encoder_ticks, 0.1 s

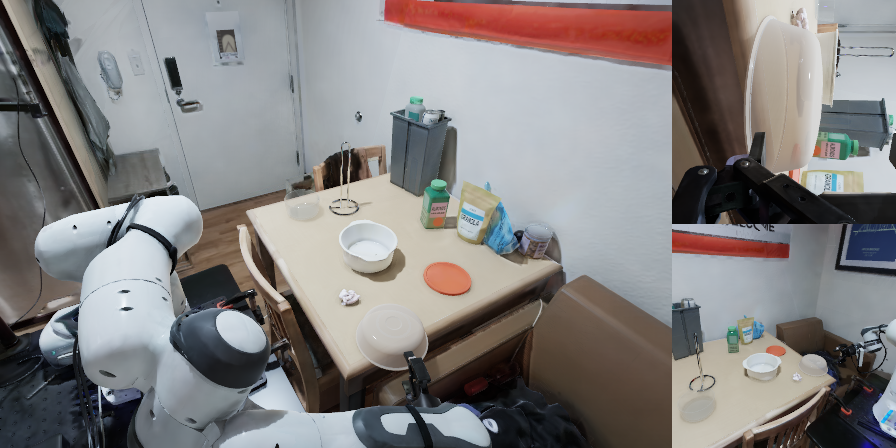R joints -95 89 49 -80 3 101 -40, 457 -287 77, 38 90 -21, 9 19 98, 88. Camera 56 -615 847, 43 70 -58, 85 -53 0
968,3061,2604,1135,2080,3202,1595,88

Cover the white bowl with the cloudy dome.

1062,3186,2561,1326,2175,3096,1531,88
